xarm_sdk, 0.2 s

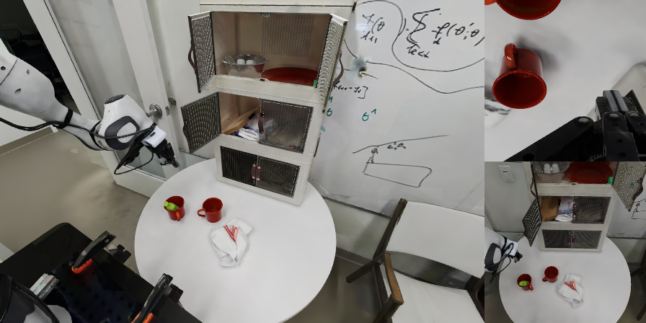R 577 230 256, 29 -24 -93, 81 58 11, 0. Camera 117 -355 821, 68 38 -62, 49 -87 0
arm.set_servo_cartesian([577.0, 230.0, 255.8, 173.4, 21.2, 123.5])
arm.set_gripper_position(3)

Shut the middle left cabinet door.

arm.set_servo_cartesian([617.8, 227.7, 284.7, 164.6, 28.1, 100.8])
